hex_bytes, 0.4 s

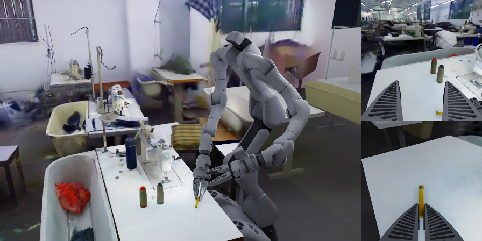R 94 974 1454, -17 69 -71, -97 0 23, 10. L 138 779 1331, -93 38 0, 0 0 100, 97. Camera 992, 0 34 94, 100 0 0

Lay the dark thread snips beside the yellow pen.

7FA7F68008047F481CBF5800800800800800800308
